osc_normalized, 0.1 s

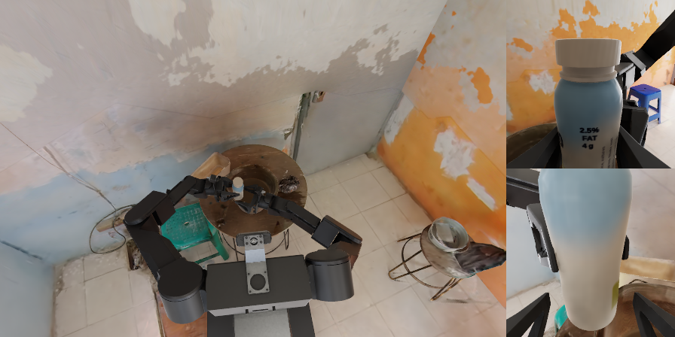R 435 32 239, 42 91 -1, 91 -42 -1, 75. L 437 42 287, -19 -98 6, -98 18 -4, 44. Camera -164 7 1325, 56 -3 -83, -10 -99 -3

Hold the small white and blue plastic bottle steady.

[0.002, -0.005, 0.000, 0.000, 0.000, 0.000, -0.53, -0.002, 0.003, 0.008, -0.039, 0.018, -0.001, 1.00]
